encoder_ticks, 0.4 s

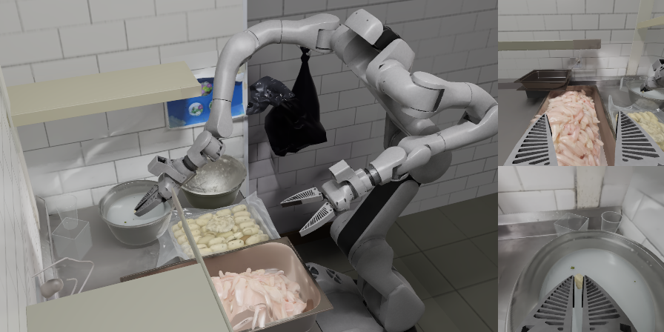R joints 45 -14 -143 -83 151 23 -41, 729 -128 125, 71 -13 -69, -17 -99 1, 14. L joints 127 -4 -8 -164 -6 18 -6, 345 258 287, 94 0 -35, 1 -100 1, 119. Camera 897 1425 1345, -28 -78 -56, -94 34 0
2563,1891,419,1102,3765,2314,1583,14,3491,2007,1954,178,1978,2249,1981,119

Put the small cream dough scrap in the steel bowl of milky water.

2457,1909,458,1335,3832,2179,1652,13,3491,2007,1954,178,1978,2249,1981,119
